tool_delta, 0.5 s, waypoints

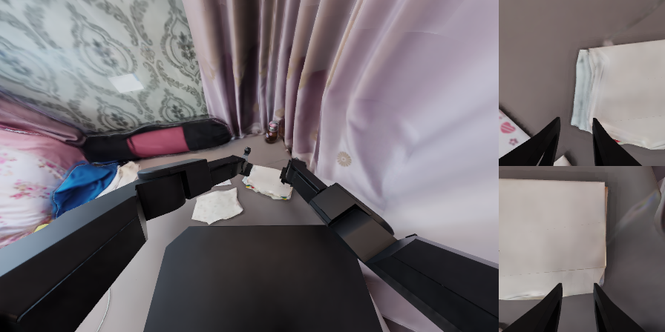R 193 676 312, 0 100 -2, 92 -1 -39, 31. L -33 671 391, 17 93 31, 92 -3 -39, 33. Base. Camera 757, -1 85 53, 100 1 0

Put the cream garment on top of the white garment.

R500500500500500500502 L500501500500500500501 B510490485
